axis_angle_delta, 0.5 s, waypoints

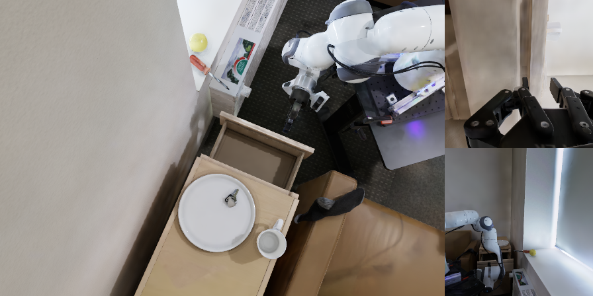R 460 40 117, 64 77 6, -3 -5 100, 38. Camera 797 292 1451, -5 -18 -98, -96 29 0

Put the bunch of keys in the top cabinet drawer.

position: 0.2 0.4 2.8; rotation: -0.11 0.99 -0.08 7.7; gripper: 3.8
